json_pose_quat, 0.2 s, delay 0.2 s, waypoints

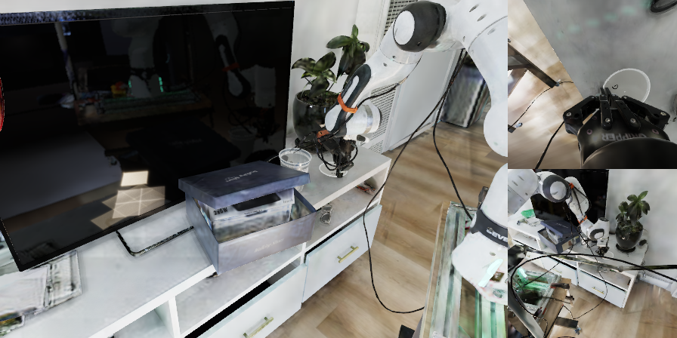R 443 -451 15, 0 0 -100, 71 -70 0, 7. Camera 179 699 707, 42 -75 -52, -86 -51 3
{"arm": {"position": [0.443, -0.451, 0.015], "rotation": [0.001, 0.923, 0.385, 0.002], "gripper": 0.007}}

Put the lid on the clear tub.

{"arm": {"position": [0.436, -0.403, 0.087], "rotation": [-0.002, 0.924, 0.382, -0.001], "gripper": 0.000}}
